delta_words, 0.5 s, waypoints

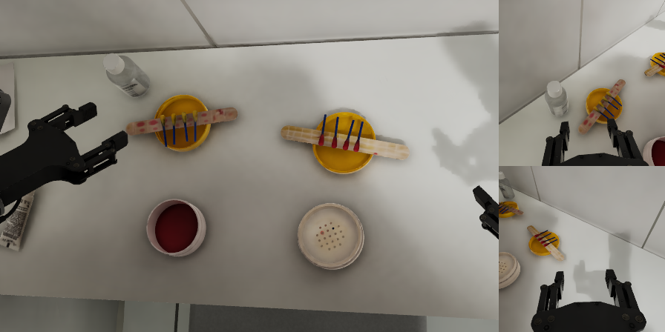R 104 618 123, -54 37 75, 81 -1 59, 54. L -320 639 208, 59 55 59, 74 -9 -66, 50. Camera 715, -22 95 23, 97 23 0

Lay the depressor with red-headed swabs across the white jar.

R left 18 down 10 away 14 tipnear 2 ccw 12 tipright 2 close 12 L right 74 down 1 away 14 tipnear 4 cw 17 tipleft 9 close 8
